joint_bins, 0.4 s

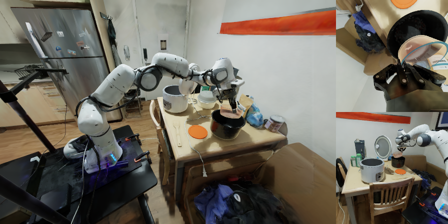R joints -8 48 -13 -59 -13 123 36, 790 -298 240, 17 -41 -89, 75 64 -15, 7. Camera 65 -611 675, 44 70 -56, 85 -53 0

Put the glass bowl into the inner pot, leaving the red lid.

129 140 127 107 121 159 139 0
